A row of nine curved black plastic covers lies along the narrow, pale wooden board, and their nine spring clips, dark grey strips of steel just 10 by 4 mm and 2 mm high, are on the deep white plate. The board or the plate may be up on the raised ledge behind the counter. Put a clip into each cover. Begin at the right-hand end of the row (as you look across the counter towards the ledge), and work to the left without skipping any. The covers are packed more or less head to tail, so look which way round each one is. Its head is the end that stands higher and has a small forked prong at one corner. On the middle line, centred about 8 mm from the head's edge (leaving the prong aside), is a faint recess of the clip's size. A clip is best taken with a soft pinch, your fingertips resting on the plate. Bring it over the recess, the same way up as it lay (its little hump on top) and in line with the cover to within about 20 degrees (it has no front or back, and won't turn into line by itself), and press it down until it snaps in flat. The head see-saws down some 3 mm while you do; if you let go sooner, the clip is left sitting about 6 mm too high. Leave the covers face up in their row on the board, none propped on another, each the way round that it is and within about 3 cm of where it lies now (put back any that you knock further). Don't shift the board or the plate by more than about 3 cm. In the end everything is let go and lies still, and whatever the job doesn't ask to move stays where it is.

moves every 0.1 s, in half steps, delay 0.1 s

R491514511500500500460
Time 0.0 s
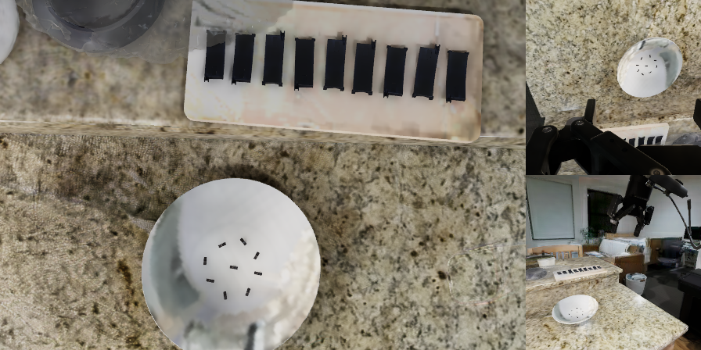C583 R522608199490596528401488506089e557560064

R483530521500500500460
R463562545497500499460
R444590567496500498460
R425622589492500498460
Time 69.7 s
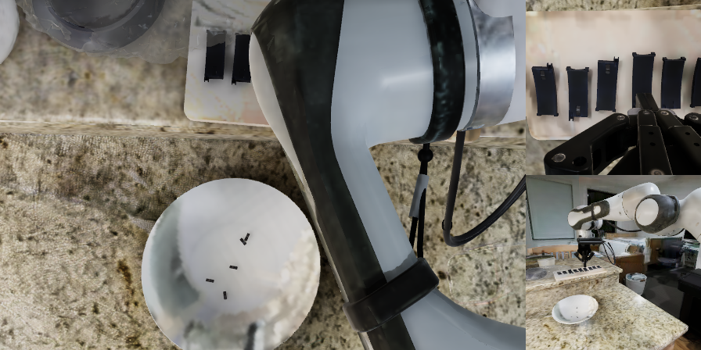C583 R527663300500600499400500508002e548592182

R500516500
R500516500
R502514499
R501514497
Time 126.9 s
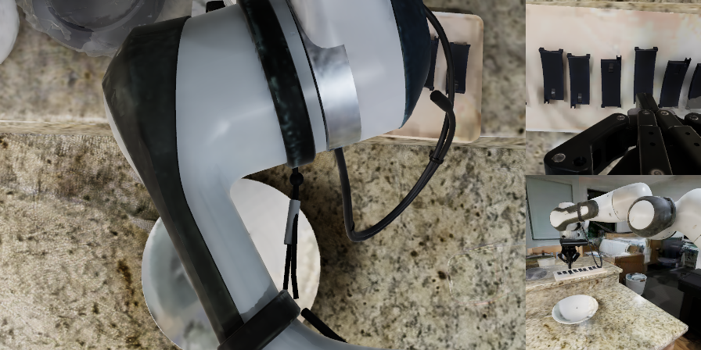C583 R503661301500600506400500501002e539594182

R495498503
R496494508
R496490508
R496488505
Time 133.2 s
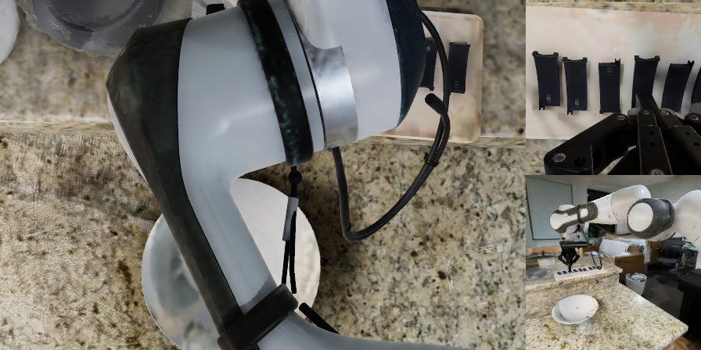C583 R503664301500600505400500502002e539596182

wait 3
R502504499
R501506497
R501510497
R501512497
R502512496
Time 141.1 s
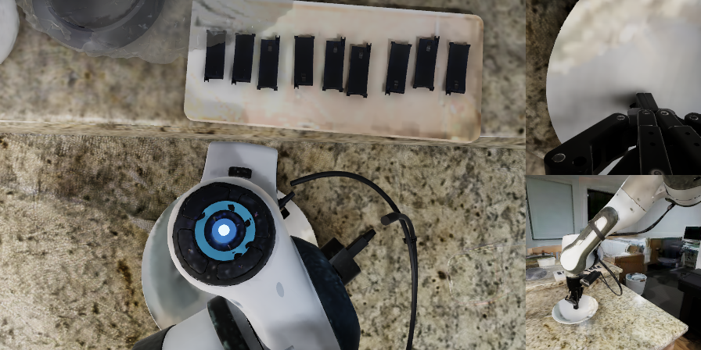C583 R494697251500600500424500435002e543568163

R482506476
R488502479
R493500483
R496494483
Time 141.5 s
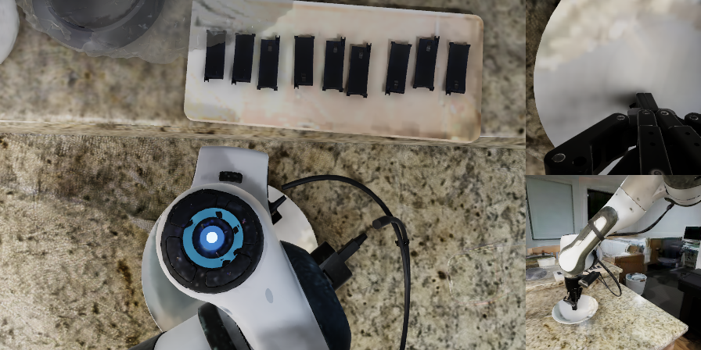C583 R492697250499600500424500435002e542568163

R497488485
R498486489499502498514
R498482494499502498514
R498484494499502498512
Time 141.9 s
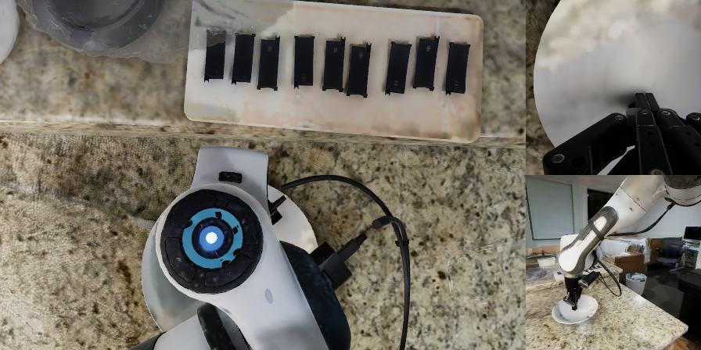C583 R492697250499600500424500435009e542568163

R500488493
R500488493
R500488493
R500488493
R500488493
R500490493
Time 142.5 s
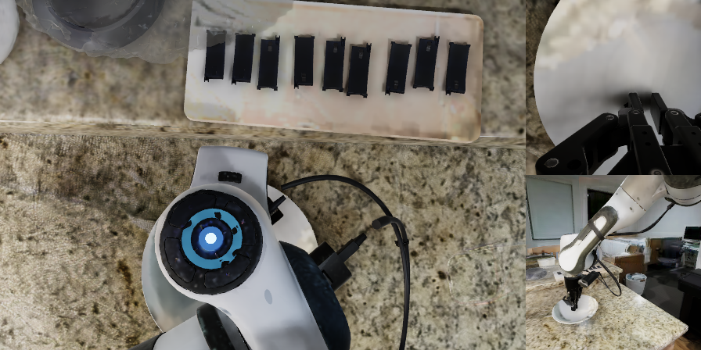C583 R492697250499600501424500435016e542568163

R499490491
R500494490
R502496492
R501498494
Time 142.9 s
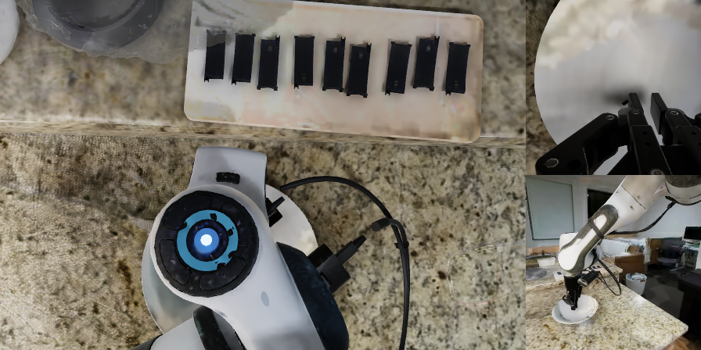C583 R492696250500600501423500436016e542567162

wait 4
R495498511
R491494518
R487490528
R486486536
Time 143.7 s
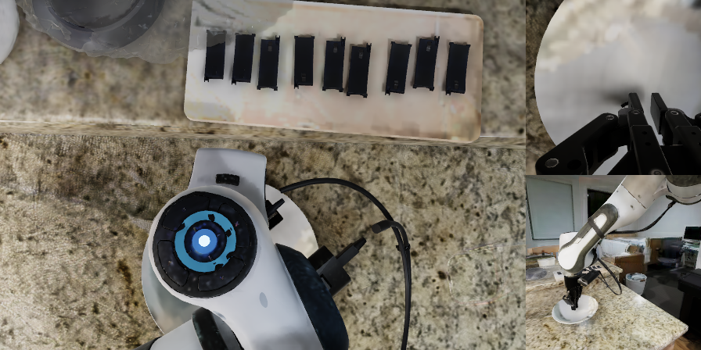C583 R492695249500600500423500436016e542567162

R486490533
R486498526
R487506521
R488510518
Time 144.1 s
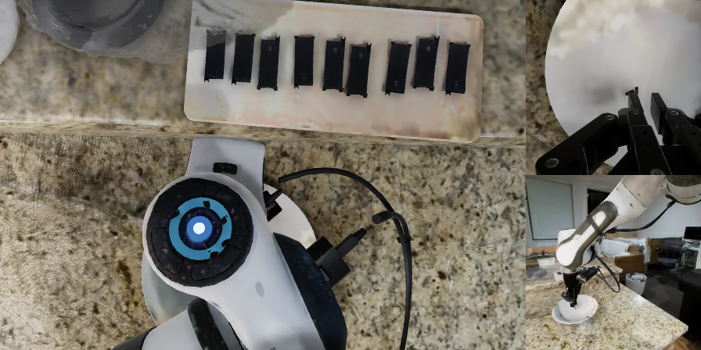C583 R492692252501600500423501436016e542567162

R488510518
R488510518
R490510517
R493508512
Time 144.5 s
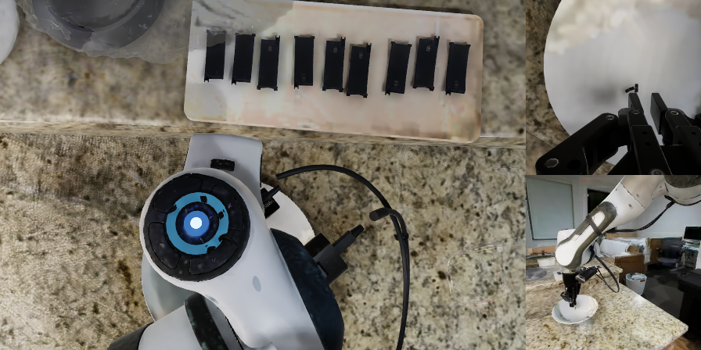C583 R491693252501600500423501436016e542568162

R496504508
hold
hold
R502496499
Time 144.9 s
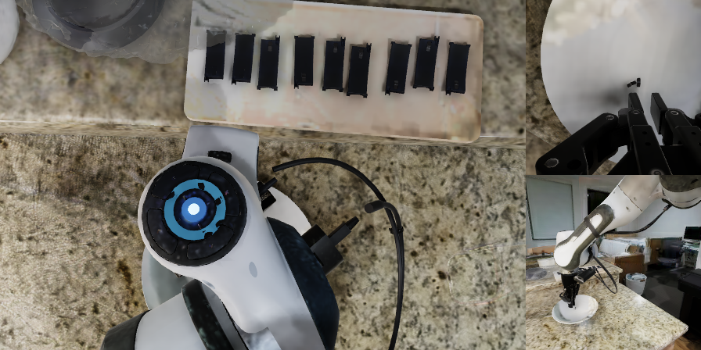C583 R490694254500600500423500436016e541570164

R502496496
R502498496
R502498496
R504498495
R505498497
R505498497
R505498497
R505498497
R505498497
R505498497
R505498497
R504498495
R503498498
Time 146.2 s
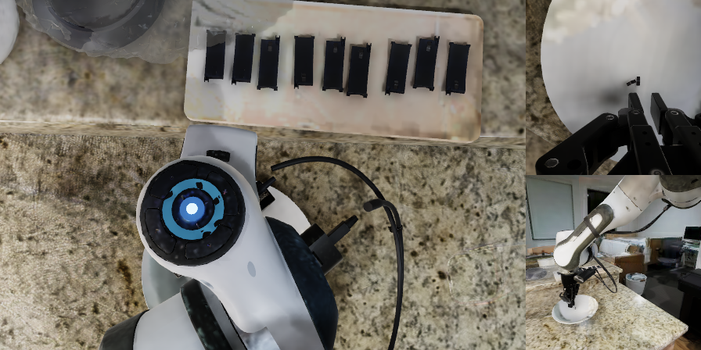C583 R490694254500600500423500436016e541569164

hold
hold
hold
hold
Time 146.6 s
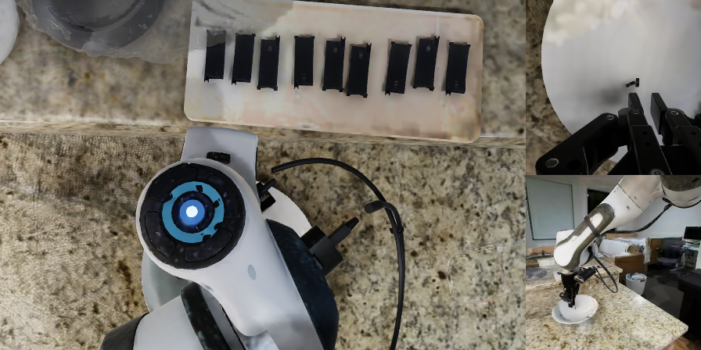C583 R490694254500600500424500436016e541569164

hold
R504504495500500500486
R507506488500498500486
R509508484500498500488
R508510483
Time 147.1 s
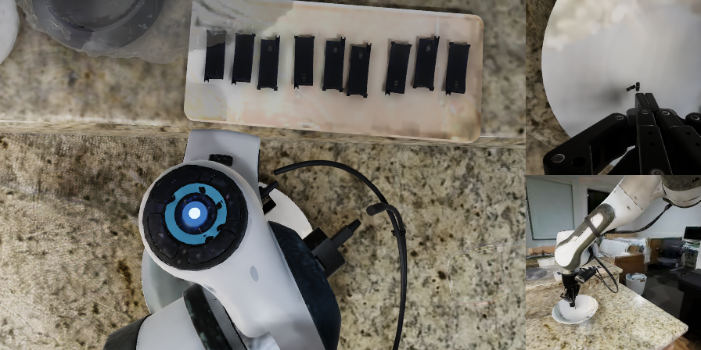C583 R491694253501600499424500435002e542569163

R505510489
R501510494
R498508501
R496508505
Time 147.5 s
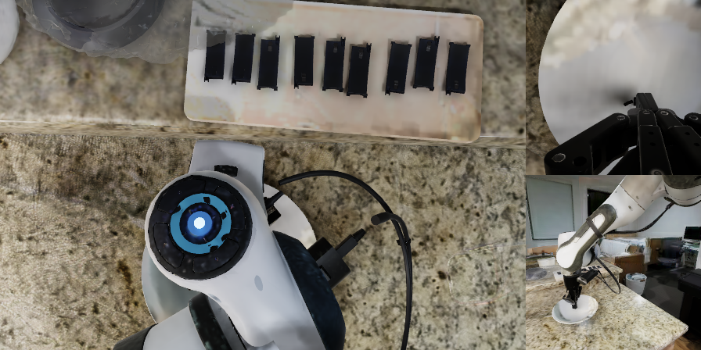C583 R492695250502600498424500435001e542568163

R494506506
R494504509505498504498
R494502509505498504498
R494502509
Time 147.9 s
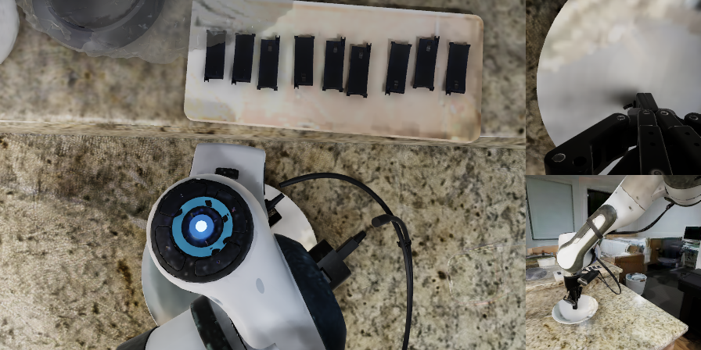C583 R493696250502600498424500435001e542568163

R494502509
R494502506
R495502503
hold
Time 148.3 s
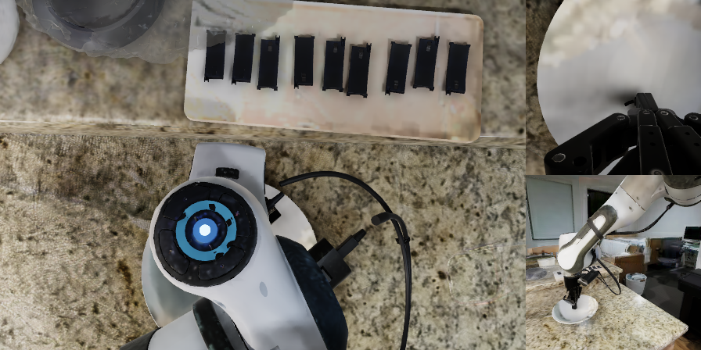C583 R492696251501600499424500435001e542568163

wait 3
R500506500
R500512500
R501514502
R499514503
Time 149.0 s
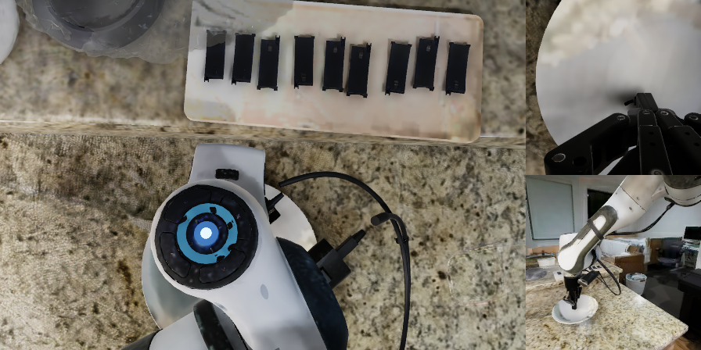C583 R492697251500600500425500434001e542568163

R499512503
R498512504
R494510502
R488510501
R484510498
R479508497
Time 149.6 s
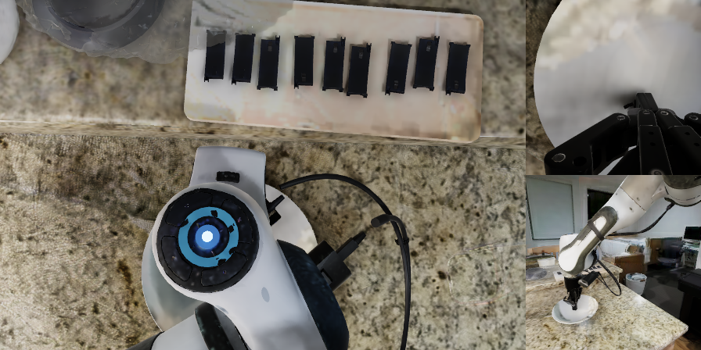C583 R492697250500600500425500434001e542568163

R478510496
R476510497
R476510497
R476510497
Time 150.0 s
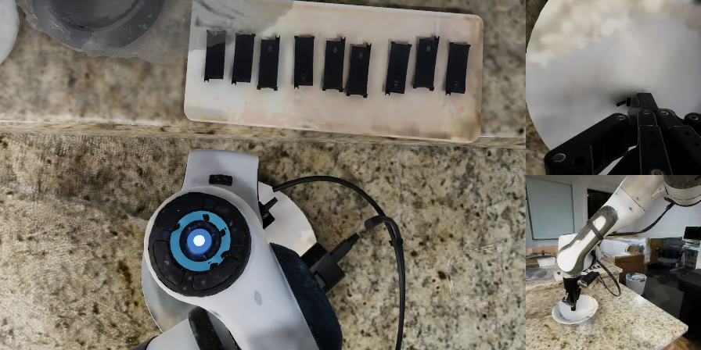C583 R490697249500600500425500433001e542568163

R479510497
R483508500
R487506502
R489506502
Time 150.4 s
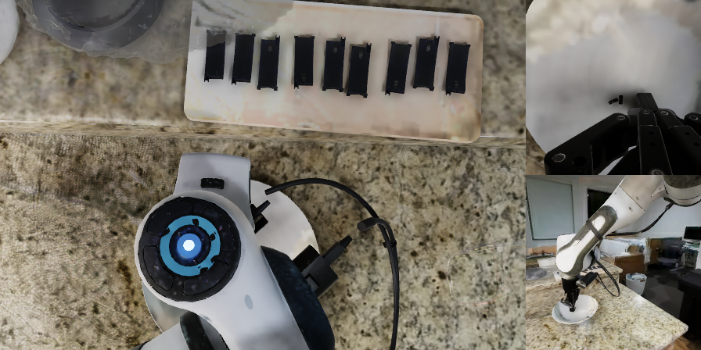C583 R489697248500600500426500433001e541568163

R492500503
R493496504
R496492505
R499490506
R502488513499506498514
R505490518499506498514
R507492517499506498512
